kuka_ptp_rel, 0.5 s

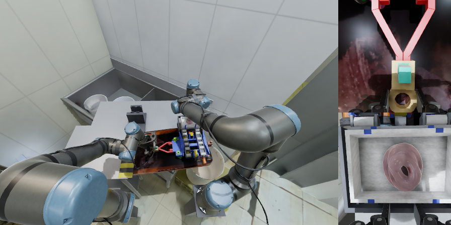R joints -69 -103 -107 -60 88 198, 552 -241 129, -1 -2 -100, -6 100 -2, 35. L joints -100 -88 -143 -34 76 75, 312 45 48, 3 -27 -96, -100 -7 -1, 38. Camera -92 -51 951, 63 -4 -77, -4 -100 2

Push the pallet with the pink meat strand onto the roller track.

R: PTP_REL {A1 1.04, A2 3.69, A3 -4.59, A4 0.90, A5 0.00, A6 1.04}
R: GRIP(34.8)
L: GRIP(0.0)
